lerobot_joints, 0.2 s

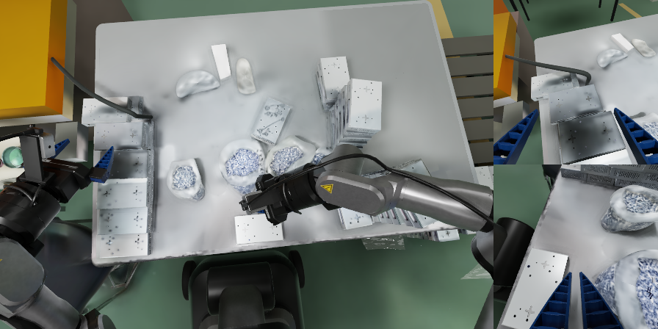R joints -61 -63 79 -107 74 -40 27, 274 -40 87, -16 62 -77, 97 23 -1, 10. L joints -7 19 29 -125 -135 -81 -68, 439 324 206, 78 -19 -59, -25 -97 -2, 101. Camera 267 -23 754, 18 -3 -98, -9 -100 1
{"right_j1.pos": -60.9, "right_j2.pos": -62.8, "right_j3.pos": 79.0, "right_j4.pos": -107.2, "right_j5.pos": 73.9, "right_j6.pos": -40.4, "right_j7.pos": 27.3, "right_grip.pos": 10, "left_j1.pos": -6.8, "left_j2.pos": 18.7, "left_j3.pos": 28.9, "left_j4.pos": -125.2, "left_j5.pos": -135.4, "left_j6.pos": -81.1, "left_j7.pos": -68.3, "left_grip.pos": 100}

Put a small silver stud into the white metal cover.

{"right_j1.pos": -71.4, "right_j2.pos": -58.8, "right_j3.pos": 82.8, "right_j4.pos": -107.9, "right_j5.pos": 83.9, "right_j6.pos": -44.3, "right_j7.pos": 44.5, "right_grip.pos": 9, "left_j1.pos": -6.8, "left_j2.pos": 18.7, "left_j3.pos": 28.9, "left_j4.pos": -125.2, "left_j5.pos": -135.4, "left_j6.pos": -81.1, "left_j7.pos": -68.3, "left_grip.pos": 100}
